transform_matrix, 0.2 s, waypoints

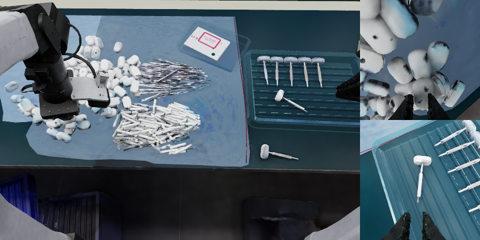R 341 -335 103, 20 64 -74, 90 -42 -12, 14. L 305 257 52, -7 20 -98, -95 -30 0, 16. Camera 60 -10 557, 42 2 -91, 2 -100 -1
right matrix: 0.390 0.899 0.201 0.341 0.643 -0.422 0.640 -0.335 0.660 -0.120 -0.742 0.103; gripper: 0.014
left matrix: 0.295 -0.953 -0.067 0.305 -0.932 -0.303 0.200 0.257 -0.211 0.003 -0.977 0.052; gripper: 0.016

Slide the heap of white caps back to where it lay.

right matrix: 0.410 0.894 0.180 0.336 0.622 -0.418 0.662 -0.329 0.668 -0.160 -0.727 0.105
left matrix: 0.292 -0.954 -0.069 0.304 -0.932 -0.300 0.202 0.257 -0.213 0.006 -0.977 0.052; gripper: 0.015
